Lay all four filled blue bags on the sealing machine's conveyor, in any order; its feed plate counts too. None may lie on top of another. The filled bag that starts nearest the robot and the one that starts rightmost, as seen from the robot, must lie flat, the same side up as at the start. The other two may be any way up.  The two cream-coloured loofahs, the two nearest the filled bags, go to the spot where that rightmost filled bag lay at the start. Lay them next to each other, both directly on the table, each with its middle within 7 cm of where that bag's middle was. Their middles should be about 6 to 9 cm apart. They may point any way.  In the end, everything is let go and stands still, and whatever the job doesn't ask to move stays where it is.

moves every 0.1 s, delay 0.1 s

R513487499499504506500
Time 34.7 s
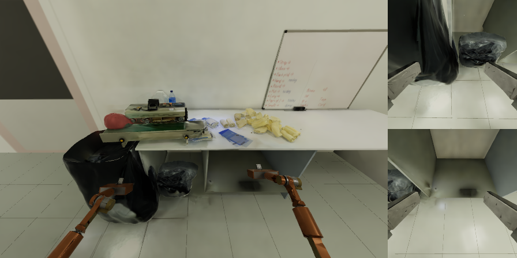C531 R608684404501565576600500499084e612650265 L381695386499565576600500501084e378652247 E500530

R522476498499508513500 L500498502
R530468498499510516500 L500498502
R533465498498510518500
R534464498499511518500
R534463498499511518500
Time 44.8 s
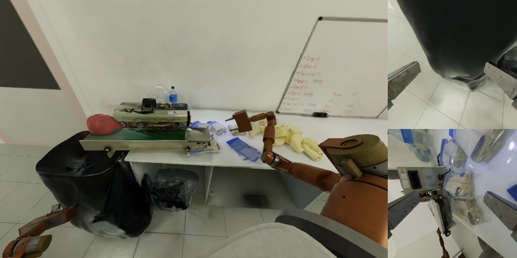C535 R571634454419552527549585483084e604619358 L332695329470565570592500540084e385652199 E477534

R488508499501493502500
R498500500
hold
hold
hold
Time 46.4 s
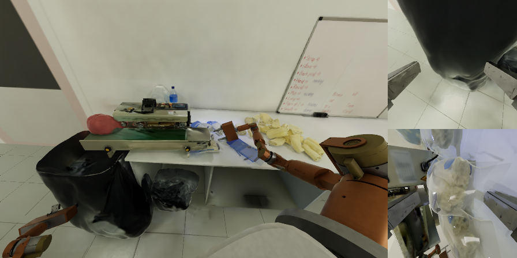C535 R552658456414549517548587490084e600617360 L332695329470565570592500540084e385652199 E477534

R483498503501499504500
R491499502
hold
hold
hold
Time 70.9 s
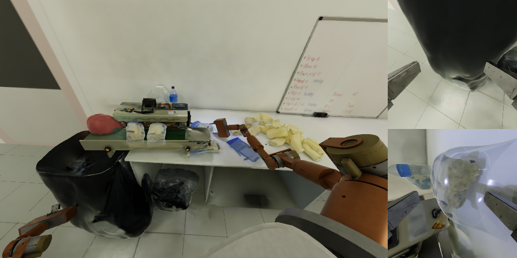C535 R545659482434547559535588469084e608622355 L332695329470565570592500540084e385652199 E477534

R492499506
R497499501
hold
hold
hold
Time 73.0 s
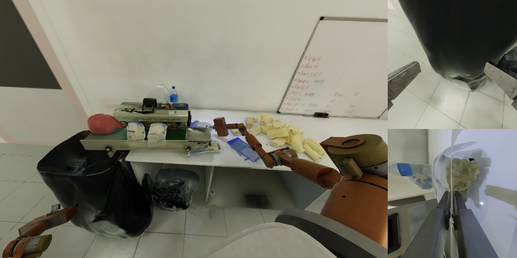C535 R544656482433545559533589470002e608622355 L332695329470565570592500540084e385652199 E477534

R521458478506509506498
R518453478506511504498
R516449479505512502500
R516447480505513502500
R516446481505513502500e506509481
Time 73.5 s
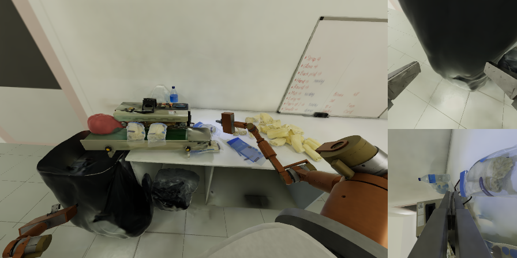C535 R554630471442531575519595475000e623631340 L332695329470565570592500540084e385652199 E477534

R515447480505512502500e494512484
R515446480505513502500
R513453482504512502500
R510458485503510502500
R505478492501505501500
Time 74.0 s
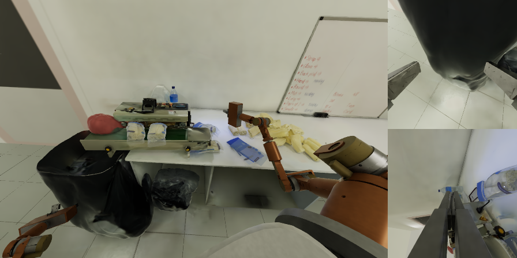C535 R562602461461522589509597480000e621635333 L332695329470565570592500540084e385652199 E477534

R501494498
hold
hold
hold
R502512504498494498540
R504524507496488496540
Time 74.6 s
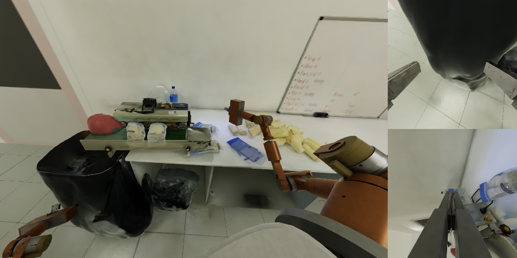C535 R563599460461522589509598480009e620635334 L332695329470565570592500540084e385652199 E477534

R508532510494485495540
R508537512493483494526
R509538512493482494511
R509537511492482495500
R507536511492482495500
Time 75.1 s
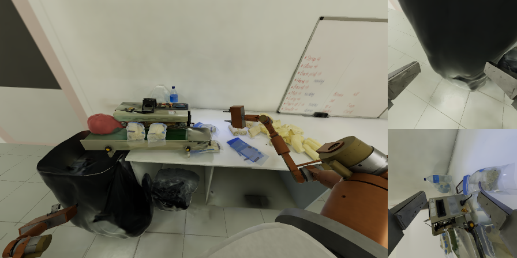C535 R566619465439537570527593474066e634624340 L332695329470565570592500540084e385652199 E477534

R506535512493482495500
R506531511494484496500
R505525509495487496500
R502512506497493498500
R500500502
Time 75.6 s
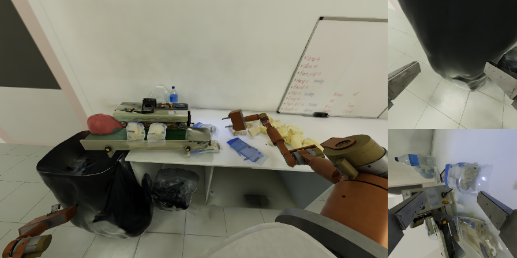C535 R569637470426550545543586474066e630615354 L332695329470565570592500540084e385652199 E477534

hold
hold
hold
R492516497499503499518
R485533493499505498518
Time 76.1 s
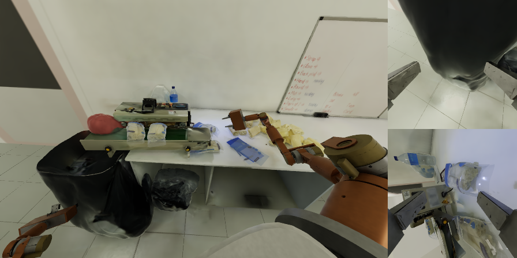C535 R568637470426550545543587474073e629614355 L332695329470565570592500540084e385652199 E477534

R484543498499505498500
R486546506498506498500
R487535508499503499500
R487522508
R485511510501500502500
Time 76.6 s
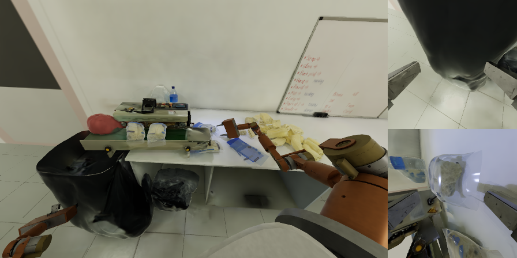C535 R561658471431554549544584469084e622621352 L332695329470565570592500540084e385652199 E477534

R483502512502501504500
R481499513503500504500
R480498514503500504500
R482497512502500504500
R485497510502500504500
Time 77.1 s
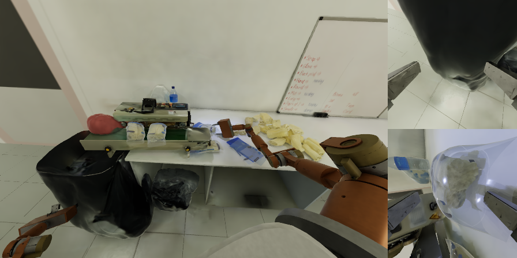C535 R552659478428547551538588473084e612620356 L332695329470565570592500540084e385652199 E477534

R492498506
R498499501
hold
hold
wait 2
R500501500500500499460
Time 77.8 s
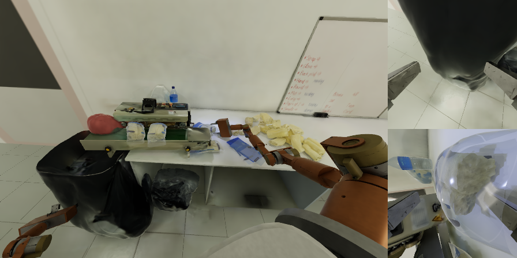C535 R549659480427544552536590474084e609619358 L332695329470565570592500540084e385652199 E477534

R500502500499500499460
R500502500499500499460
R500502500499500498460
R500502500499500498470
R500502500499500498488
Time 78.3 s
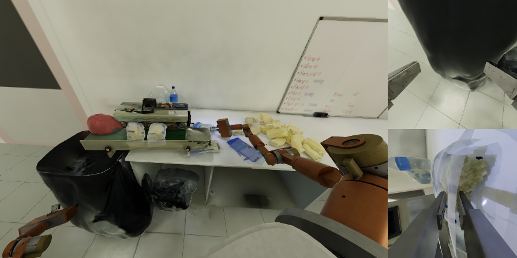C535 R549659480428546552537589472007e609619359 L332695329470565570592500540084e385652199 E477534

R500502500
R500502500499500498500
R500502500
R500502500499500498498
hold
